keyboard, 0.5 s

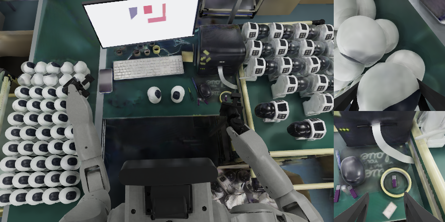R 336 1072 379, 7 59 81, 100 0 -9, 50. L -471 1098 447, -30 89 34, 66 45 -60, 72. Camera 1165, 1 96 29, 100 -1 0

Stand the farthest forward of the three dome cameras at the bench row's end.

L> d12 r13 w1 x41
